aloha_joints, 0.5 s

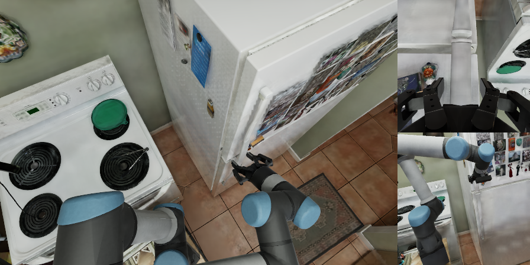R joints -220 -104 118 -78 -43 56, 427 51 303, 24 76 -61, -96 30 0, 54. Camera 152 13 1058, 30 28 -91, 67 -74 0
[-3.840, -1.806, 2.058, -1.359, -0.754, 0.969, 0.64]

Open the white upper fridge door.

[-3.839, -1.807, 2.057, -1.360, -0.758, 0.976, 0.38]
